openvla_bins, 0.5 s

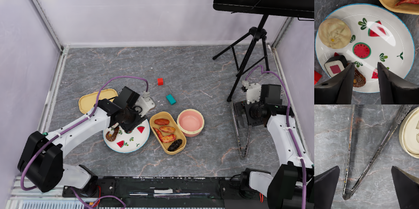R 370 62 954, -2 0 100, 97 -23 2, 84. L -109 82 977, 27 16 95, 59 75 -30, 34. Camera 969, -3 -49 -87

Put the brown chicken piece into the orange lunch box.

128 128 128 128 128 128 255 97 136 127 132 122 76 103
